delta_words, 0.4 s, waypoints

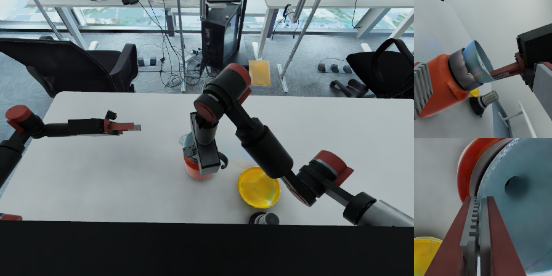R -7 542 263, -4 98 18, -21 -19 96, 2. L -227 521 353, 100 0 6, 3 -87 -50, 61. Base. Head 0 60. Camera 734, 1 86 52, 100 -1 0

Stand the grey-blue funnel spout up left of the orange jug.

R right 2 up 36 tipaway 0 close 2 L right 2 up 3 near 4 tipaway 1 ccw 1 tipright 1 close 1 B500500500
